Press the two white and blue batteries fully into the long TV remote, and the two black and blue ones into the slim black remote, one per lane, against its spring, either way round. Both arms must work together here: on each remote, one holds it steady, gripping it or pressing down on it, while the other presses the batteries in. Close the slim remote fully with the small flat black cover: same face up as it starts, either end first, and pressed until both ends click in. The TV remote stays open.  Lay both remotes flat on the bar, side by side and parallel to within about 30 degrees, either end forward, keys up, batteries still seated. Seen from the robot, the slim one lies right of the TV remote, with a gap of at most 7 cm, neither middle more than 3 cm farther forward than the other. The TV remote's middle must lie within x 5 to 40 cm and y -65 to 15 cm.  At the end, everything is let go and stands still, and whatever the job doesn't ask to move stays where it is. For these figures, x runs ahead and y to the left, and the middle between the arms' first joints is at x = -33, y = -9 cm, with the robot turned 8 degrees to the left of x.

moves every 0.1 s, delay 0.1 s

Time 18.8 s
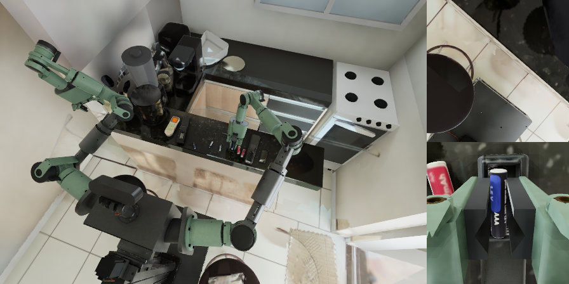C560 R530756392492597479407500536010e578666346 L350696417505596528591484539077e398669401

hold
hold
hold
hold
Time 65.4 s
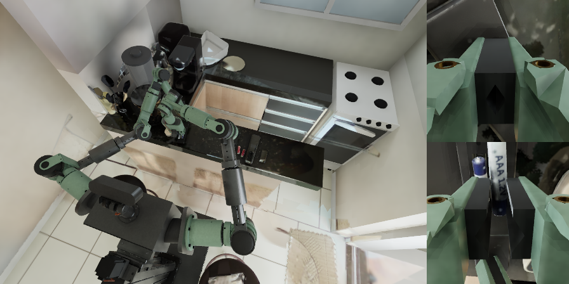C560 R451747412503596527401500512009e516654354 L458755442536590477575457451000e405715398

R502507511
R501505508
R500505504
R500506503
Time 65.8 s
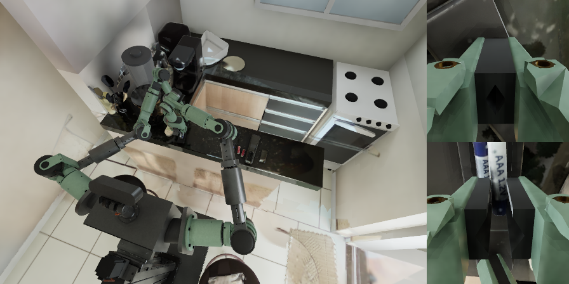C560 R452750416503596527401500512009e515657355 L458755442536590477575457451000e405715398

R500506501
R500506499
R500505498
R500503498
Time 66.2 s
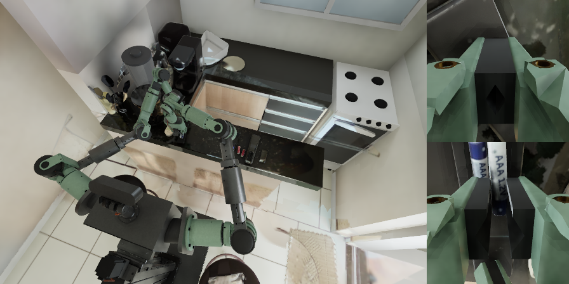C560 R451752416503596527401500512009e515658356 L458755442536590477575457451000e405715398

hold
R500500498
hold
Re501504502
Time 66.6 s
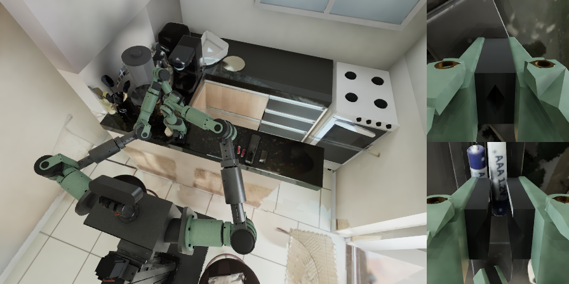C560 R451753415503596527401500511009e515658356 L458755442536590477575457451000e405715398

R500500500501500499514e501504502
R500500500501500499506
R500500500500500500505
hold
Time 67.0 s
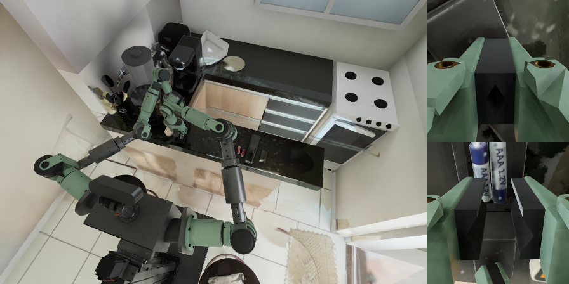C560 R452753415504596528401501512016e515659356 L458755442536590477575457451000e405715398

hold
hold
R500494500
R499488499
R499484499
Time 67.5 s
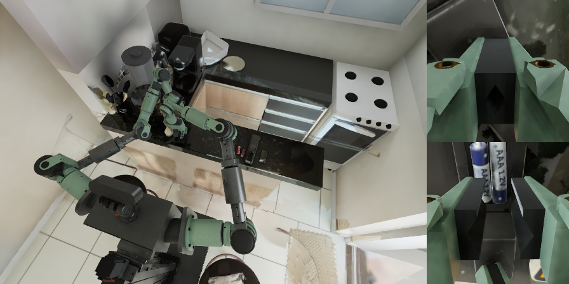C560 R452751415504596528401501512016e515659356 L458755442536590477575457451000e405715398

R500482500
R500483500500500500510
R500485500500500500510
R500492500500500500508
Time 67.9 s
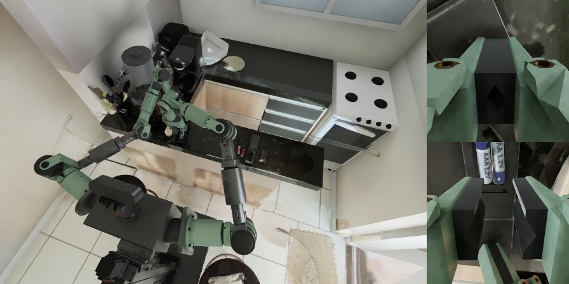C560 R451744415504596528401501512020e515656354 L458755442536590477575457451000e405715398

R500498500
hold
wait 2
R501505496495498507500e520505505
R505512490487496521500e561518513
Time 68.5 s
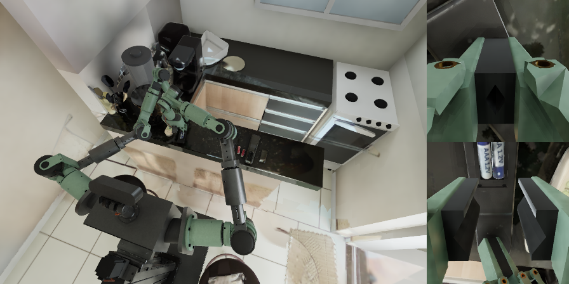C560 R451743414502597526401499510024e518656354 L458755442536590477576457451000e405715398

R510510489485496531500e588529512
R512502494490499526500e574525504
R508500499496501511500e533512500
hold
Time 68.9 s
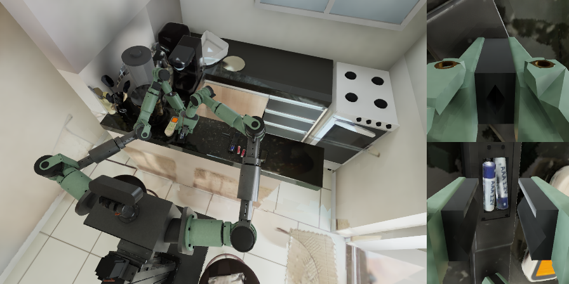C560 R455746411469595509406468509024e544664358 L458755442536590477576457451000e405715398

hold
hold
hold
R497505499500500500476
R494510499499500500476
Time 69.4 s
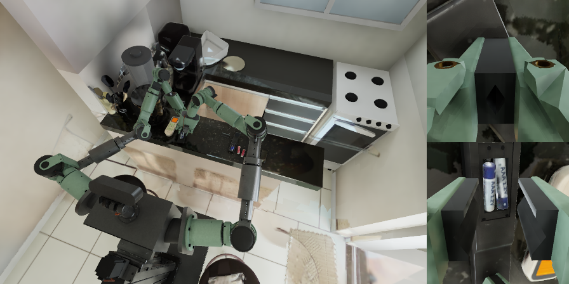C560 R455746411467594509406467509019e545665358 L458755442536590477576457451000e405715398

R492512499499500500486
R492512499
R495507499
R499504501
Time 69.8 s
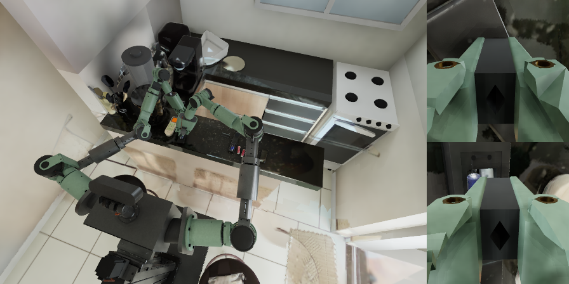C560 R451750410467594508406466509000e543667359 L458755442536590477576457451000e405715398

R501504503
R501505503
R500505503
R500505503
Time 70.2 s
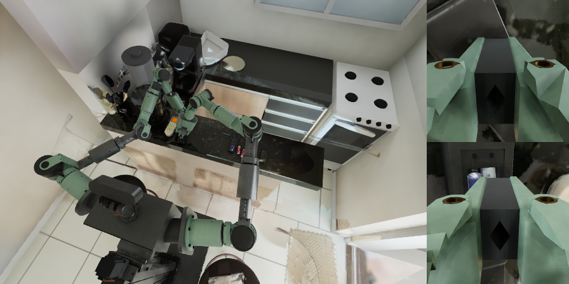C560 R451752411467594508406466509000e542668360 L458755442536590477576457451000e405715398

R500505503
R501505501
R501505500
R501505500
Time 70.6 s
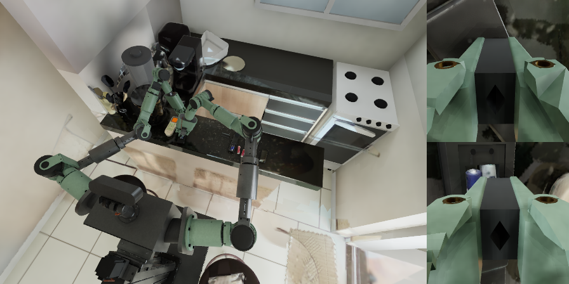C560 R451753412466594508407466509000e542669360 L458755442536590477576457451000e405715398

R500505500
R500503500
hold
R500489500
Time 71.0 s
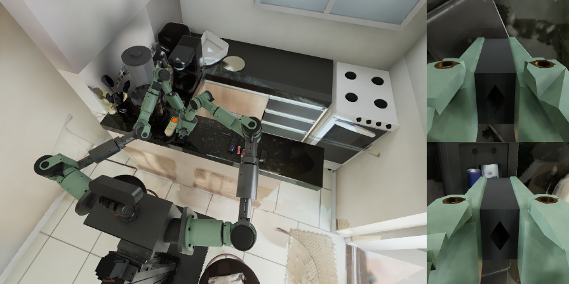C560 R451754412466594508407466509000e542670360 L458755442536590477576457451000e405715398

R500478500
R498485505497500501500
R495497510494500502500
R494502512492500501500
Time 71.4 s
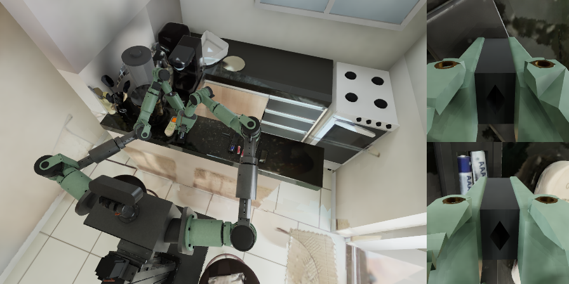C560 R451749414466594506407465510000e539669360 L458755442536590477576457451000e405715398

R494502510493500501500
R496504504496501501500
R500506500
R502506498
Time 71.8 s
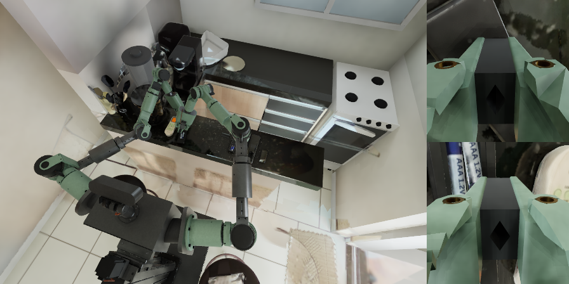C560 R449751417465594499407466513000e531674362 L458755442536590477576457451000e405715398

R502505497
R501505498
R500505499
R500505499
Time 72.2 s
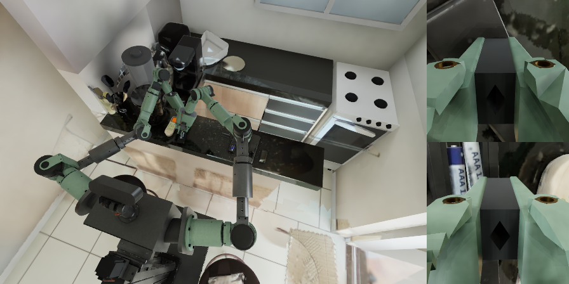C560 R449753416465593498407465513000e533675362 L458755442536590477576457451000e405715398

R501505499
R501505500
R500505500
R500503500
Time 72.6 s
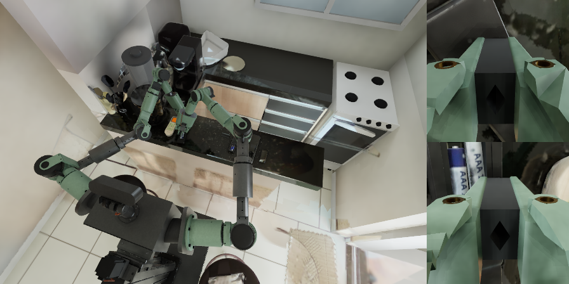C560 R449754416464593498407465513000e533675363 L458755442536590477576457451000e405715398

R501502500
R500490500
R499477499
R505477496507500499500
R511482493513500498500
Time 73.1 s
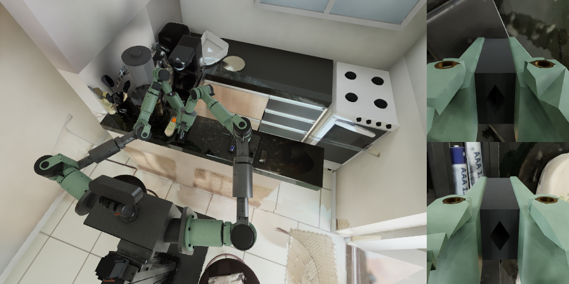C560 R449750415465594500407466512000e534672362 L458755442536590477576457451000e405715398

R514484491508500498525
R513484490501500500525
R507490494500500500522
R502497499500500500505
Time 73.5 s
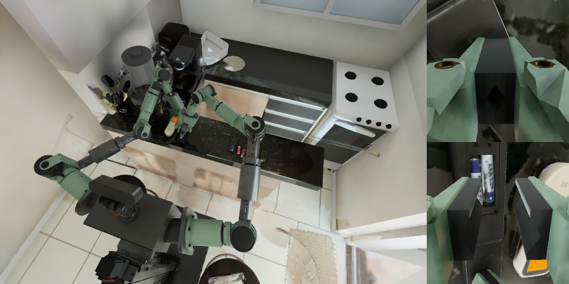C560 R454743412466594508407466509023e544664358 L458755442536590477576457451000e405715398

hold
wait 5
R506500501e506499498
R523498503501502501500e522498495
R546497505502504501500e542496488
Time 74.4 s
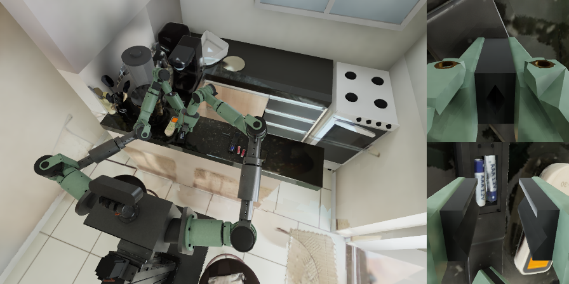C560 R456742411466594508407465509025e547664357 L458755442536590477576457451000e405715398

R566498505502506502500e557496480
R579499499502507502500e568497471
R587501491501507502500e573499462
R588503482501508503500e574501452
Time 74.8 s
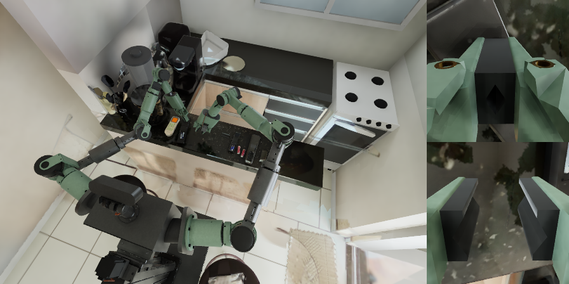C560 R486742412465593513408463516025e571662347 L458755442536590477576457451000e405715398

R583506473501509504500e571504444
R575507467501508504500e563506440
R563508465500507504500e552507441
R549508467500506504500e539507448
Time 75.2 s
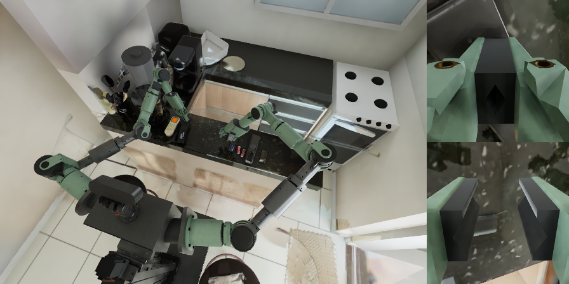C560 R519745400462591519413458526025e599664326 L458755442536590477576457451000e405715398

R534506473500505503500e528506458
R519503483500503502500e516504474
R507501494e506502490
hold
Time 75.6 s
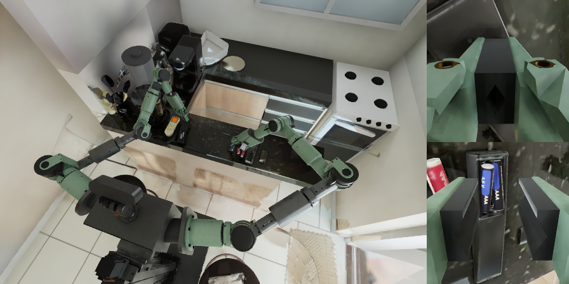C560 R532747390460589520416455531025e611666310 L458755442536590477576457451000e405715398

hold
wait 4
L500493499
L500485499
L498476501
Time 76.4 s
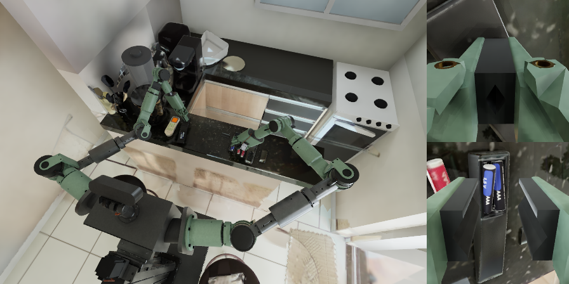C560 R533747390460589520416455531025e611666310 L458754442536590477576457450000e405714398

L496470503
L497482503
L499495501
hold
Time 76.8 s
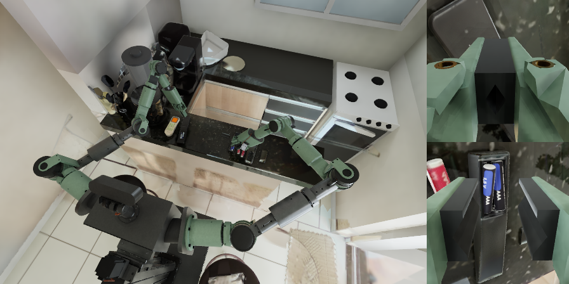C560 R533747390460589520416455531025e611666310 L456745443536591478576458450000e404708400

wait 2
L502500501e499501501
L509499504502499498500e499501500
L517498508504497497500e500503499
L525497510505495497500e499503500
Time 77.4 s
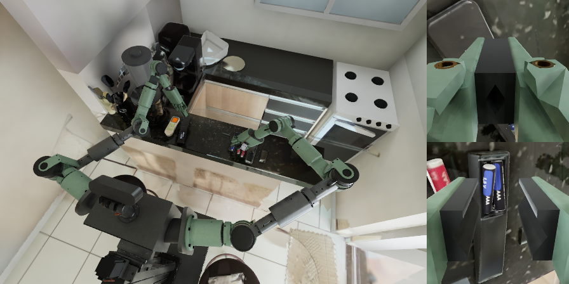C560 R533747390460589520416455531025e611666310 L459745444537591480576458451000e404708400

L533495510506494496500e499503500
L541494509507494494500e499504499
L547494506506494493500e499504499
L551495501505494492500e499503499
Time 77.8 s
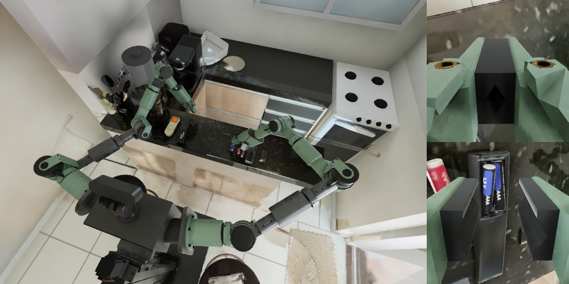C560 R533747390460589520416455531025e611666310 L474742449546589492577456454000e404710400

L554496495503494491500e500504498
L557498488501494491500e500503497
L558500481499494491500e501503496
L556503476497494491500e502504496
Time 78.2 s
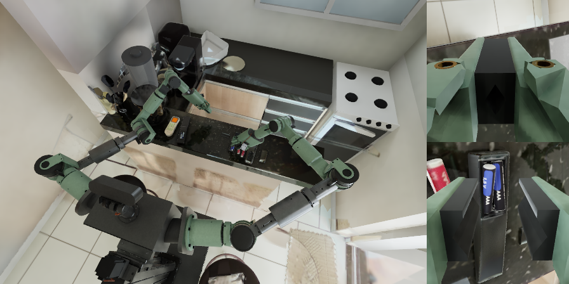C560 R533747390460589520416455531025e611666310 L499740446558582500575447461000e403711399

L553507473495494491500e502504495
L550510470494494492500e502505495
L545513469493494493500e503504494
L540515470491495493500e503505494
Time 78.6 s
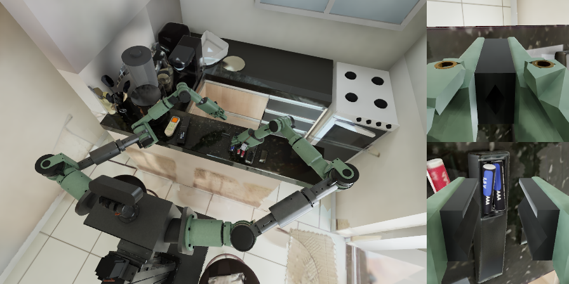C560 R533747390460589520416455531025e611666310 L522743434568573500571435473000e404713397

L534516472491494494500e503505494
L528515476492494495500e502505495
L523514480492495496500e502503495
L518511484493496497500e502502496
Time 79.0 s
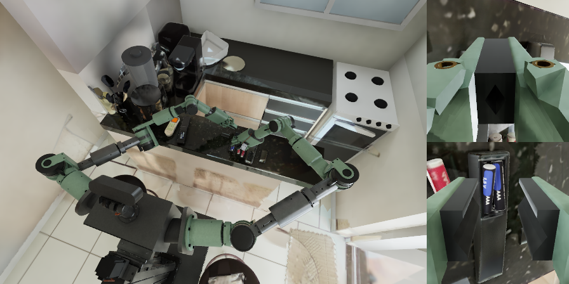C560 R533747390460589520416455531025e611666310 L536749423574567497566426489000e405715395

L512509489496497498500e501503497
L506505494497498499500e500503499
L502503498e500502500
hold
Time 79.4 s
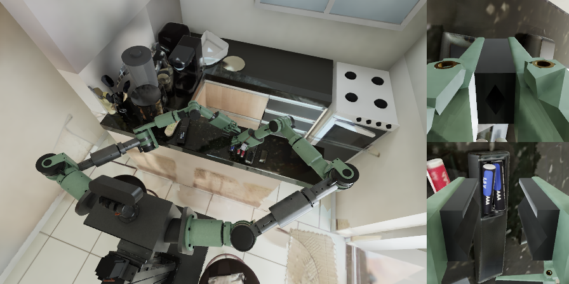C560 R533747390460589520416455531025e611666310 L541753419576565496565424497000e406716393

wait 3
L500500500
L499501501
L498502501501500499500
L498502501e493502507
L499503501e495498506
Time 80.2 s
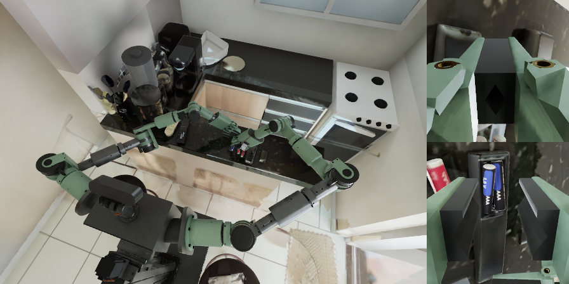C560 R533747390460589520416455531025e611666310 L541754418577564496564423496000e406717393

L499502502
L498502501
L498502500
L499502500
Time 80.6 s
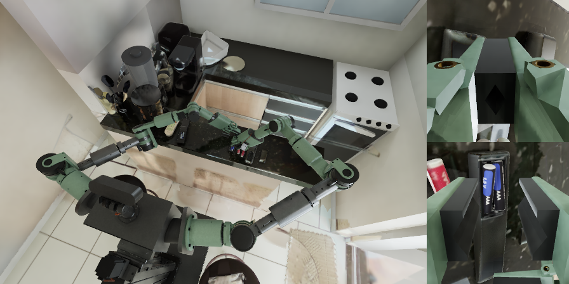C560 R533747390460589520416455531025e611666310 L540754418577564496564423496000e404716395

L499503501e496496506
L498503500e495495507
L498502501
L498502501
